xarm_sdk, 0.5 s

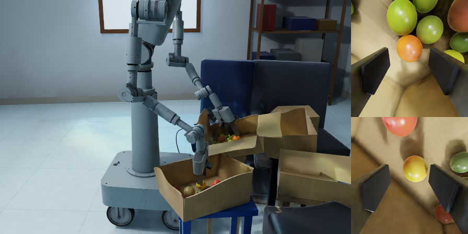R 339 -425 101, 4 25 -97, -19 -95 -26, 58. L 512 -29 189, 52 -5 -85, -46 83 -32, 59. Base. Head -24 71. Camera 389 -2062 1027, -11 93 -34, 99 11 0
right.set_servo_cartesian([338.6, -425.5, 100.9, -165.2, 0.8, -11.4])
right.set_gripper_position(564)
left.set_servo_cartesian([512.5, -28.7, 188.9, -159.3, 24.0, -142.5])
left.set_gripper_position(570)
base.move(0.0, 0.0, 0.0)
head.move(-24.0, 71.0)

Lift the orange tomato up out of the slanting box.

right.set_servo_cartesian([368.5, -375.0, 204.1, -157.1, -3.6, -8.9])
right.set_gripper_position(560)
left.set_servo_cartesian([518.5, -28.7, 169.8, -159.7, 23.7, -142.6])
left.set_gripper_position(557)
head.move(-23.9, 70.9)
